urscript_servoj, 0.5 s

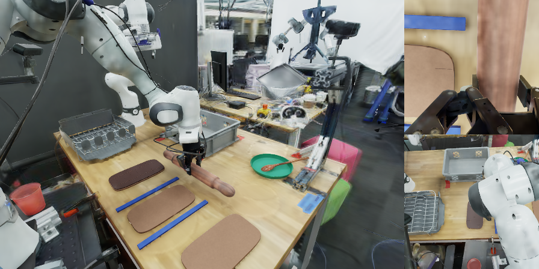R joints 40 43 -31 -117 44 150 58, 569 65 61, 2 0 -100, 99 14 2, 49. Camera 219 -526 546, 51 75 -43, 81 -58 -5
servoj([0.6963, 0.7529, -0.5334, -2.0492, 0.7717, 2.6227, 1.0096])
rq_move(112)

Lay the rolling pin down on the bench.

servoj([0.6480, 0.9155, -0.5184, -1.8276, 0.7627, 2.5323, 1.0707])
rq_move(226)
